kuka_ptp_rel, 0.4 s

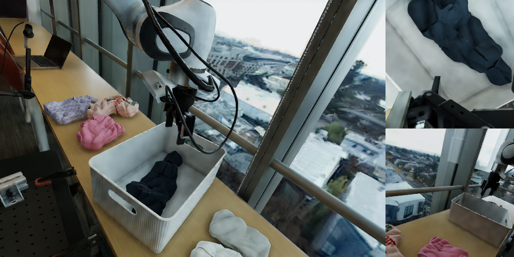R joints 10 16 -14 -113 6 130 3, 606 -26 241, 1 2 -100, 16 99 3, 88. Camera 304 -414 552, 61 63 -49, 78 -58 22

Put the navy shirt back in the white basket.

PTP_REL {A1 -0.40, A2 -0.05, A3 0.36, A4 0.00, A5 -0.09, A6 -0.07, A7 0.40}
